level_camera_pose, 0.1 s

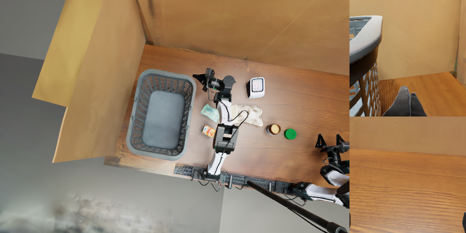R 877 1191 59, 2 17 99, 100 1 -2, 98. L 108 1078 376, -94 1 34, 34 4 94, 0. Camera 1315, 0 99 14, 100 0 0
R719798265502517599600501498098 L527769344406501534534504594000

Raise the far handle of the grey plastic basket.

R719798265502517599600501498099 L527767343406500535535502594000
